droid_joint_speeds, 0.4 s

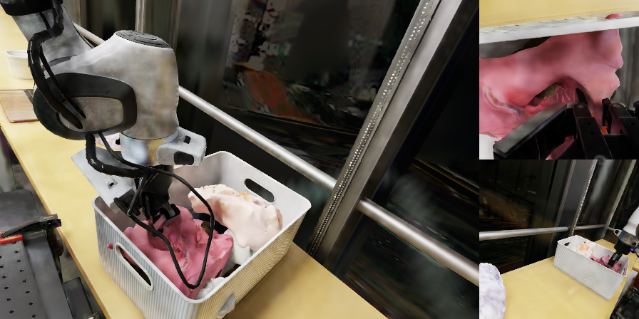R joints 16 12 -18 -144 9 162 -17, 496 -29 124, 12 -1 -99, -13 99 -3, 16. Camera 299 -412 538, 61 63 -48, 78 -59 22

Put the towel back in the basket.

[-0.06, 0.10, 0.08, 0.01, 0.09, 0.10, -0.08, 1.00]
